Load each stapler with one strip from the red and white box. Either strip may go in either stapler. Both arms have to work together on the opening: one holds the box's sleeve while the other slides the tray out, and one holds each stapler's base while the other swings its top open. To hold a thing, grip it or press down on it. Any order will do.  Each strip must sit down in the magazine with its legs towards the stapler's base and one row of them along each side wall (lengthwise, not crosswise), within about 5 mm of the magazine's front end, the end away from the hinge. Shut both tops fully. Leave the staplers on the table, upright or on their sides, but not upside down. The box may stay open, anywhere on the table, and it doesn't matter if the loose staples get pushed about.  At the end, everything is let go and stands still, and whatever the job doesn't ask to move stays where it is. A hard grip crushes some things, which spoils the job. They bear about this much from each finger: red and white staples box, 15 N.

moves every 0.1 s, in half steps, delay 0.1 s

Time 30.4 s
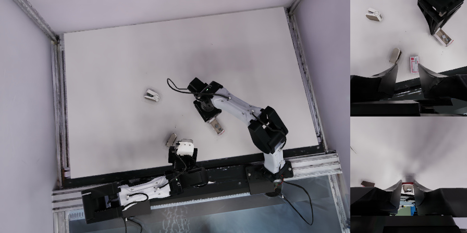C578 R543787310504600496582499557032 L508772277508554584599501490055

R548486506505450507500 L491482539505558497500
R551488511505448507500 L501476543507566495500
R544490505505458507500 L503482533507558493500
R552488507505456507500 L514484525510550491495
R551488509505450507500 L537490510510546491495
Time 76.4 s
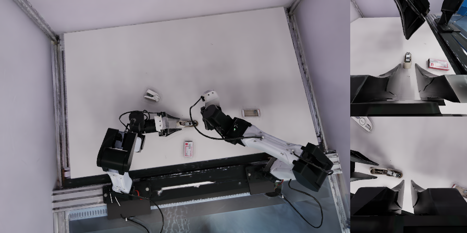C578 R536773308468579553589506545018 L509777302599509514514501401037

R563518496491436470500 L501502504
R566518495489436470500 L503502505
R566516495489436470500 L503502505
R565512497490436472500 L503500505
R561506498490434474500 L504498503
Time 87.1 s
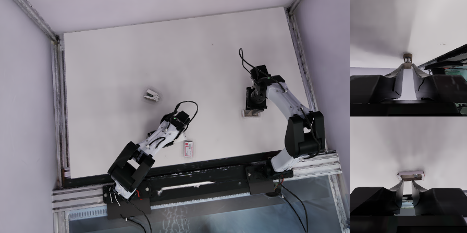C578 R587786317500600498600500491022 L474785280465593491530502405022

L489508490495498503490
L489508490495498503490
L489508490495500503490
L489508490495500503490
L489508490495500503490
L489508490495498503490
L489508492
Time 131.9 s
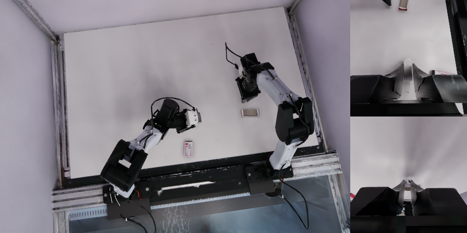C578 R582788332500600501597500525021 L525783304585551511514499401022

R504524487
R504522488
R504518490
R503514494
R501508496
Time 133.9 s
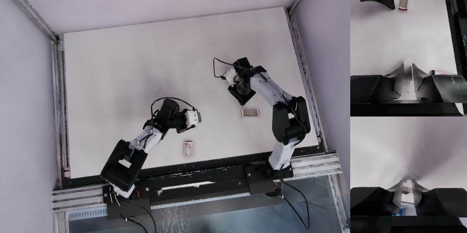C578 R581791330501600498572500570026 L525783304585551511514499401022

R498496500500490500500
R496496499500494500500
R496496499
R496496499
R496496499
R496496499
R496496499
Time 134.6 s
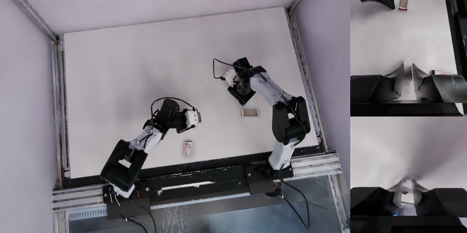C578 R581791331501600498569500572026 L525783304585551511514499401022

R496496499
R498496500
R500496500
R500496500
R500496500
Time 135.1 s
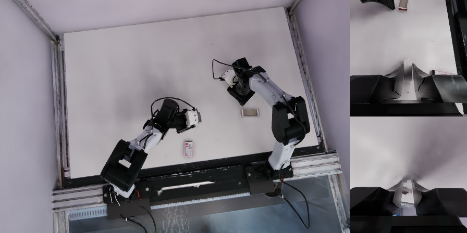C578 R581791330501600498568500573026 L525783304585551511514499401022

R500496500
R500496500
hold
R500496502
R499496504
R499494508
R499494508
R498494510
R499496508
R499498506
R499498506502500500494
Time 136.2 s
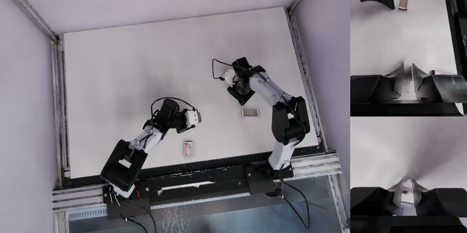C578 R581791331501600498568500573026 L525783304585551511514499401022

R499498506502500500494
R499500506502500500487
R499500506502500502488
R499500504502500502490
R500500502500500500493
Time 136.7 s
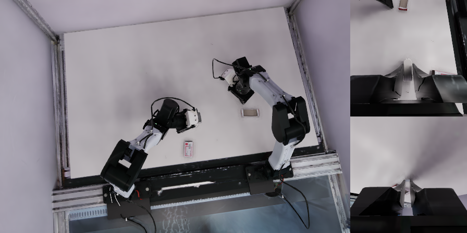C578 R581790331501600499568500574012 L525783304585551511514499401022

R502500500500500500495
R502500500500500500495
R502502498500500500504
hold
R500494498
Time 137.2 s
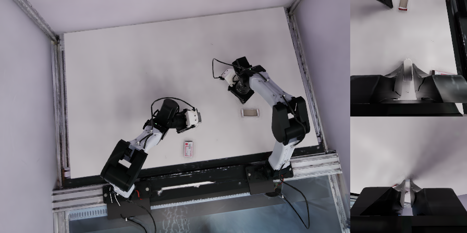C578 R581790331501600499568500574011 L525783304585551511514499401022

R501488496
R501482494
R501476494
R498454498510498514500
R493432503522494528500
R483430507530492541500
R474446508532490550500
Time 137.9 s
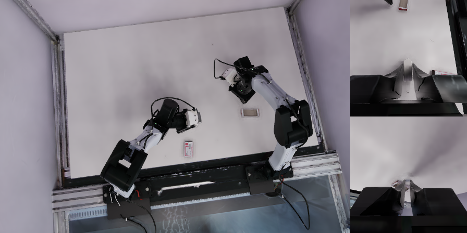C578 R580785331496600503566501575011 L525783304585551511514499401022

R465476512532490552500
R455498515530488554500
R448500518532488554500
R445492527537488557500
R442484533541488558500
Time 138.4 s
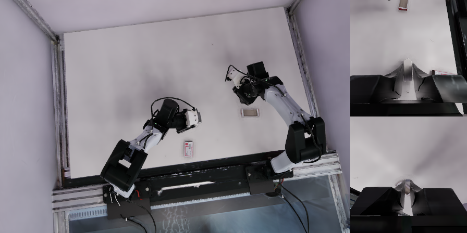C578 R576781330469594517562506579011 L525783304585551511514499401022

R441480535543488560500
R441478537543486560500
R441476535543486560500
R441470535545486560500
R441466535547486561500
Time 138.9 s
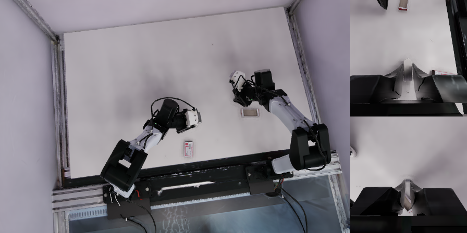C578 R569782332443577530555508583012 L525783304585551511514499401022

R441460535546486563500
R441456535546488563500
R444456533544488562500
R445462527542486562500
R452468522540486562500
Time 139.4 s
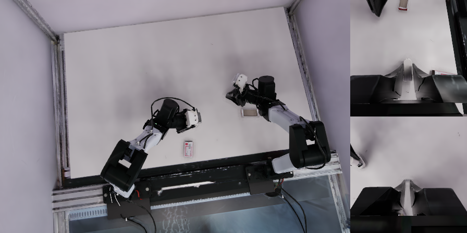C578 R560781336422548540548505587012 L525783304585551511514499401022

R456464519542486562500
R465470514538488549500
R474472512533490536500
R483478505527492523500
R490482500520494515500
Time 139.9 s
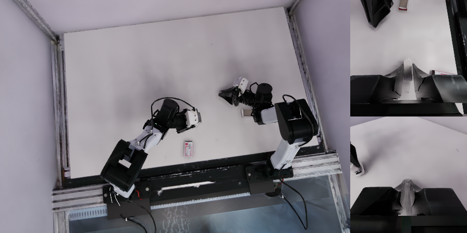C578 R554785339412522542544505590012 L525783304585551511514499401022

R495490495514496511500
R495502491509496508500
R497502491505496507500
R498502489503496507500
R498500489503496507500
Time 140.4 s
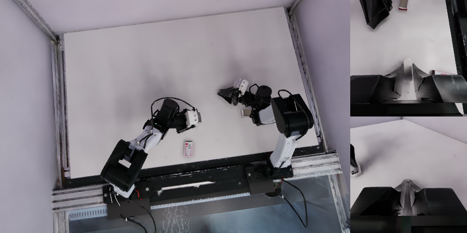C578 R553785340411516542543501590012 L525783304585551511514499401022

R497500491503498505500
R499502492
R499502492
R499504492
R499502492
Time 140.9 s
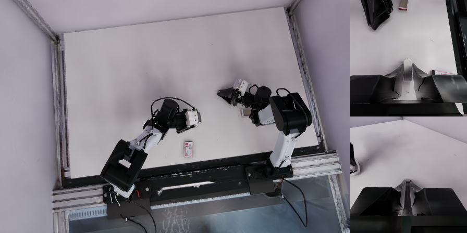C578 R553787340411515542543500590012 L525783304585551511514499401022

R499498492
R499496492
R499494492
R499496492
R499496492
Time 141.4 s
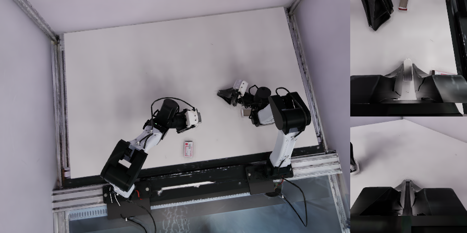C578 R553787340411515542543500590012 L525783304585551511514499401022

R499498492
R499500492
R499500492
R501500496
hold
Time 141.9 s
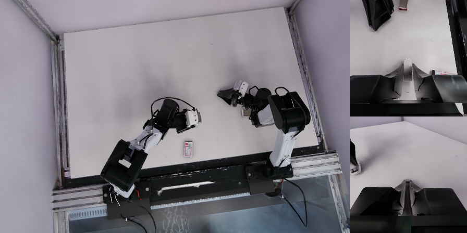C578 R553787339410513542542500591012 L525783304585551511514499401022

hold
hold
hold
R502502500498500500490
R500504502
R502504502
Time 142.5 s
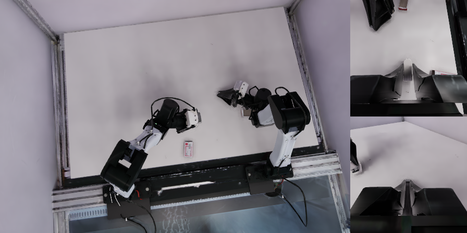C578 R553787339410513541542500591012 L525783304585551511514499401022

R502504502
R502504502500500500514
R502504502500500500513
R502504502500500500512
hold
R499496504
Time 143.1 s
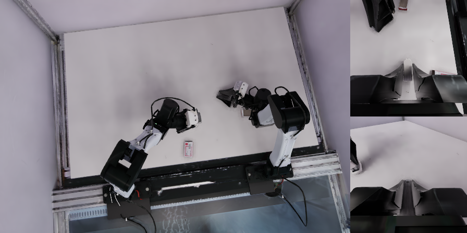C578 R553788338410514541541501591024 L525783304585551511514499401022

R499496504
R499496504
R499496504
R499490504
R499482504
R499474504
R499466504
R504462501
R511464496
R516474490
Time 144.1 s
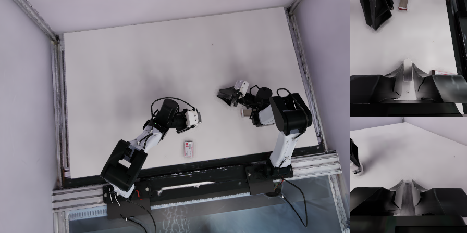C578 R553784339410513541541500591024 L525783304585551511514499401022

R518480487
R513488484
R507492485
R502496486
R500498486
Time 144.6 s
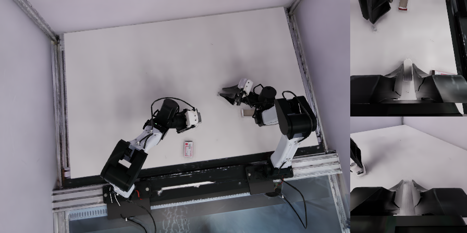C578 R556781339410512542542500591024 L525783304585551511514499401022

R500498488
R499496492
R501496496
hold
hold
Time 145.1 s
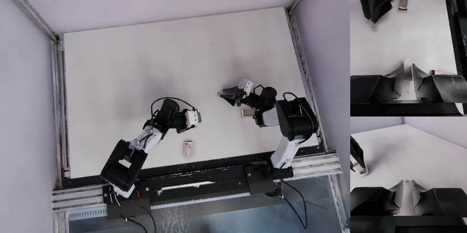C578 R556781338410513541542501591024 L525783304585551511514499401022

hold
hold
hold
R484498473500486498519
R471496444499474496519
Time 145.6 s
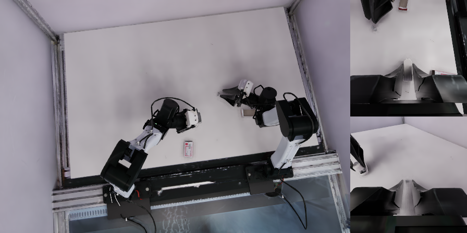C578 R556781337410513541541501591026 L525783304585551511514499401022

R471496444499474496514
R463494433499466496500
R456500422497460493500
R463508429495466495500
R461506420495462495500
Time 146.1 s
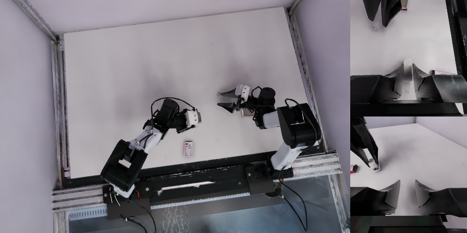C578 R551778328405515527527498596042 L525783304585551511514499401022

R459508416493460493500
R466510427493466495500
R461504418493462493500
R463508417493462493500
R468508428493466495500
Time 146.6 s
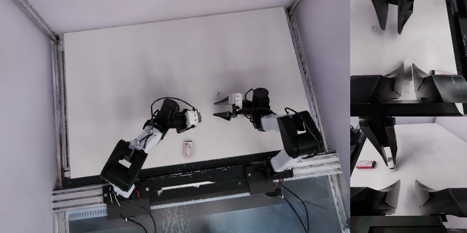C578 R545778317402519507507498600042 L525783304585551511514499401022

R466508437495468495500
R468512452494472497500
R464514463496478497500
R462512473498484500500
R470510485498490502500
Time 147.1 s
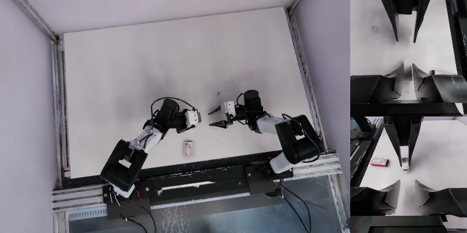C578 R540780306403522491491500600042 L525783304585551511514499401022

R473516493
R476518498
R476520498
R480516499
R482518499494502497500
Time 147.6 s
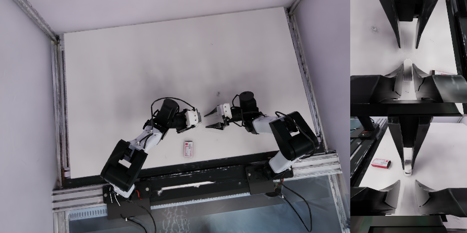C578 R536781304403521487487498599042 L525783304585551511514499401022

R480518499494502497500
R478522498492502497500
R480524497492502497500
R484520499494502497500
R488514500494502497500
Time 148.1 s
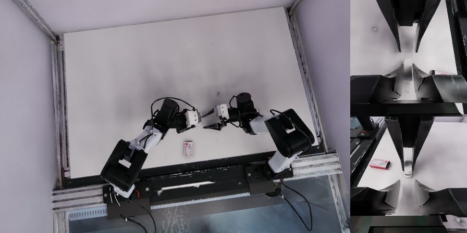C578 R534783304403521487487498599042 L525783304585551511514499401022

R490512500
R492512499494502497500
R492512499494502497500
R492512499494502497500
R494512499494502497500
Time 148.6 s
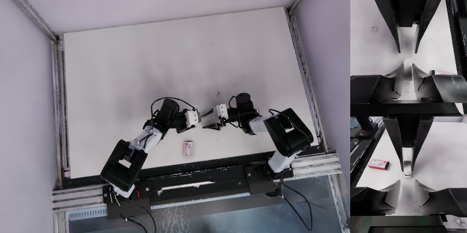C578 R533783304403521488487498599042 L525783304585551511514499401022

R496508501
R497502504
R497498504
R498498502
R500498502
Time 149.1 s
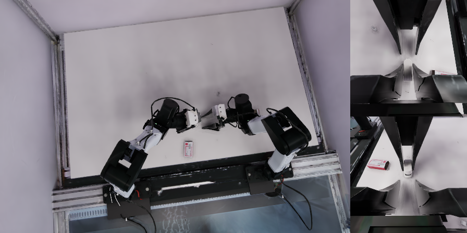C578 R532785304403522488488501599042 L525783304585551511514499401022

hold
R488504502
R476508500
R476508500
R473504502
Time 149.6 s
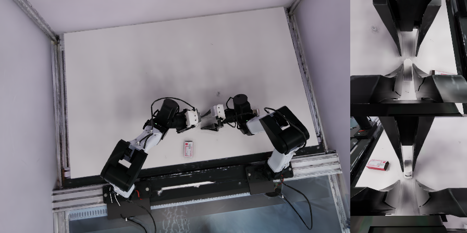C578 R531786303403522487487502599042 L525783303585551511514499401022

R476498508
R480498509
R481500507
R483500505
R483498505
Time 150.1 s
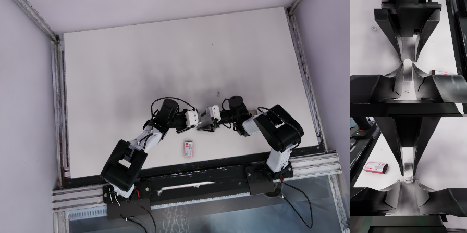C578 R527787303403522487487502599042 L525783303585551511514499401022

R483498505
R483498505
R483500505
R487498504
R493498505
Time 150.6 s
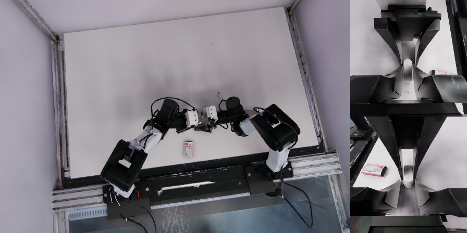C578 R524787302403523487487502599042 L525783303585551511514499401022

R497496508
R497496508
R497498506
R497498506
R497498504
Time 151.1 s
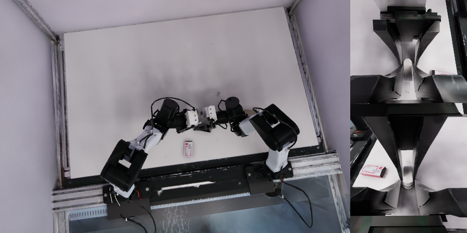C578 R523787303403522488488501599042 L525783303585551511514499401022

hold
hold
hold
R500500500500500500491
R500500500500498500491
R500500500500498500482
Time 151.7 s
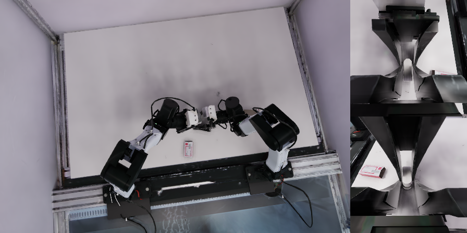C578 R523787303403522488488501599038 L525783303585551511514499401022

R500500500500498500482
R502502498500500500482
R502502502500502500483
R502502502500502500491
R502502502500502500491
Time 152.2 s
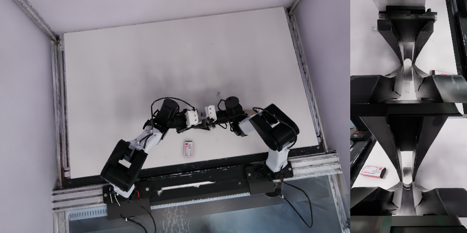C578 R523787303403522487487501599027 L525783304585551511514499401022

R502502502500502500491
hold
L498492500501500484490
L494486499503500468490
L492480497506500452490
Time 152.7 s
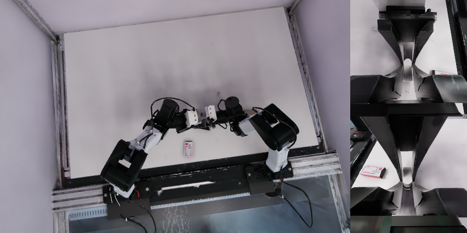C578 R523787303403522487487501599027 L525783304586549512514499401022

L493478495505502444490
L497480495503502456490
L495482495503502456490
L492480497503502456490
L492484499502500462490
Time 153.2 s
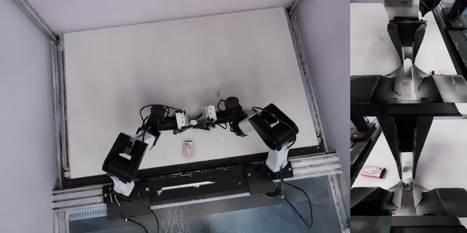C578 R523787303403521487487501599027 L524780303596523513514500401022

L496486497500500476490
R503500496 L498488498500500488490
R503500496 L498492498499500494490
L498492498
L498492498
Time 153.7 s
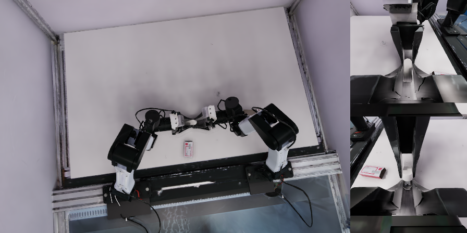C578 R523787303403521487487501599027 L523779303598511514514500401022

L498494500
L498494500
L500494498
L500494498
L500494498
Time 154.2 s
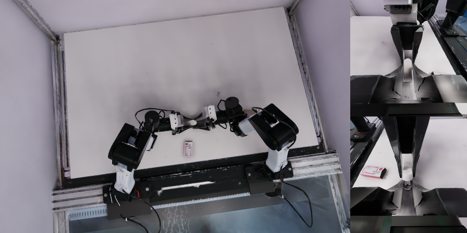C578 R523787303403521487487502599027 L523779303599510514514498401022

L500494500
L502494498
L502494498
L500496500
L500496500
L500496500
L492490499502500498508
L482484497
L472480495
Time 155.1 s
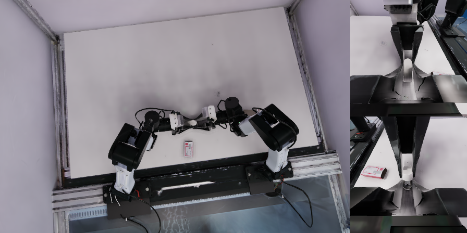C578 R523787302403522487487502599027 L523779303599510513513498401022

L464478496
L460484495
L460492497
L462500498
L464506498
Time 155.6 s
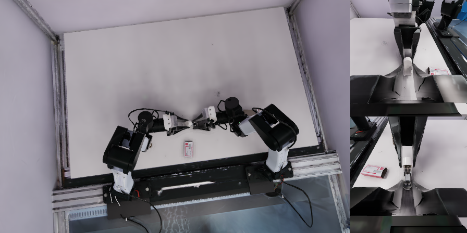C578 R523787302403522486486500599027 L517776302599508512513497401022

L474508500
L476512500
L478516500
L478518500
L484516501
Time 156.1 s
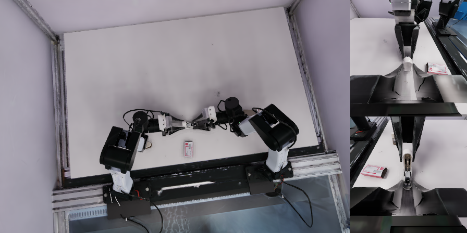C578 R523787302403522486486500599027 L513776301599507512512497401022

L486518502
L486522502
L484526501
L486526502
L489524502
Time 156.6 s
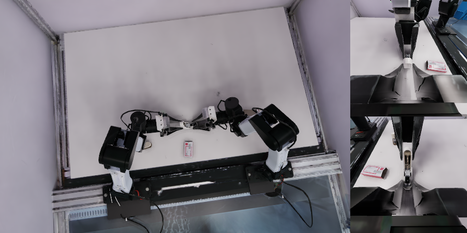C578 R523787302403522486486501599027 L511777301599507512512497401022

L491522503501496506500
L493520503501496506500
L495520503499496506500
L496518501499496506500
L498516502497496504500
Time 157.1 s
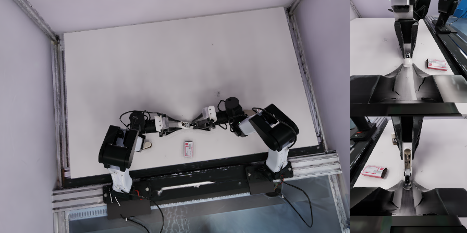C578 R523787302403522487486501599027 L510778301599507511511499401022

L498514502495496503500
L497512504495496503500
L499508504
L502506502
hold
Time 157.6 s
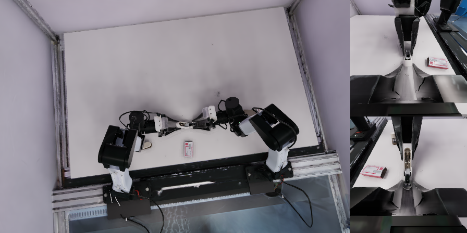C578 R523787302403522487487501599027 L509780301599509512512498401022

hold
hold
L502500502500498500516
L502500502500498500516
L502496502502500498513
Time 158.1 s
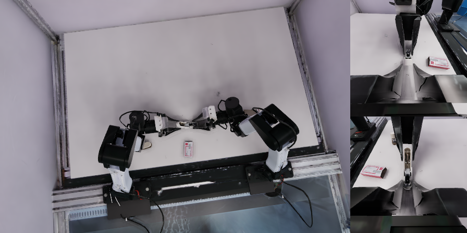C578 R523787303403522487487501599027 L508781301598511514515496401031

L504482503509504497500
L505478505511504496500
L505480505511504496500
L503480505511504496500
R498500498500498500520 L503480505509504495500
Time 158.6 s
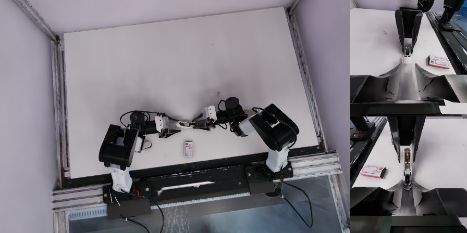C578 R523787303403522487487501599027 L508782301598511515515495401037

R498500498500498500521 L502484502507504497500
R498498498500496500517 L502488502
R497496495502494502500 L502490502
R497496495502494502500 L501492504
R499496494 L501492506
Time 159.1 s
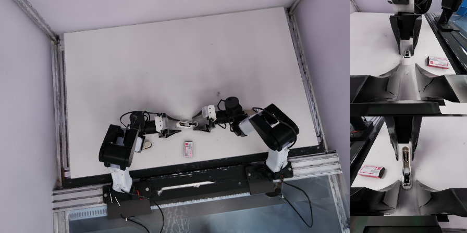C578 R523788304403523489489502599046 L509781300599510513514497401037

R499496494 L499494506
R517486497 L499496504
R535478500
R550466502
R559456502 L498504500
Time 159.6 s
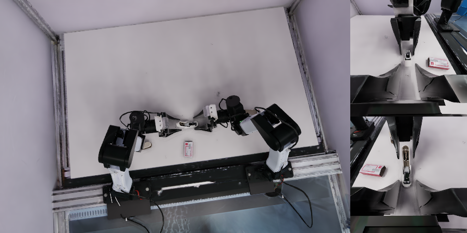C578 R525786305403523488489502599046 L509780301599509513513499401037

R562448492 L498504500
R563446484498494500500 L498504500
R555462489492498487500 L498504500
R543478497490502474500 L498504500
R529500511486506461500 L498504500
